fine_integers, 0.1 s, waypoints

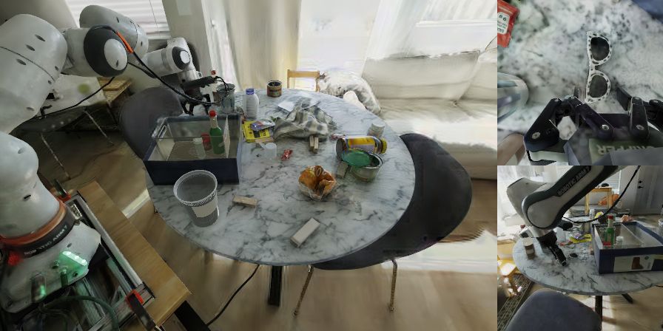R 662 281 15, -8 -30 -95, -96 27 0, 64. Camera 125 -572 576, 52 52 -68, 67 -74 -6
66204,28073,1484,17434,-22883,2814,6394

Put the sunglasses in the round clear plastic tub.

66106,27861,1295,17480,-22912,2740,6383
